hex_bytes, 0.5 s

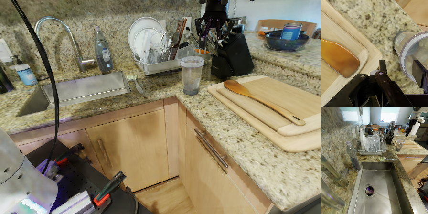R 179 149 629, -7 100 2, -88 -8 47, 41. Camera 522, -4 55 84, 100 7 0

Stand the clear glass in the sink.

7EA8848C27F98067FD89C
